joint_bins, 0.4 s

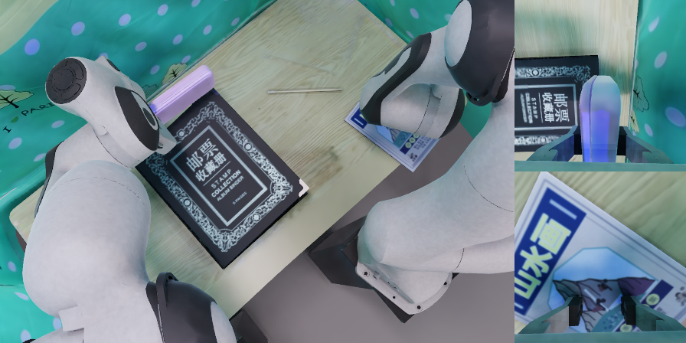R joints -43 18 -4 -164 10 173 33, 193 -455 15, -11 12 -99, -69 -72 -1, 42. L joints -12 15 -10 -127 -19 146 -51, 523 3 181, 1 -25 -97, 100 0 1, 29. Camera 146 31 1056, 16 -14 -98, -64 -77 0

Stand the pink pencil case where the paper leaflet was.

129 127 129 124 128 127 129 144 129 128 127 128 128 128 128 71
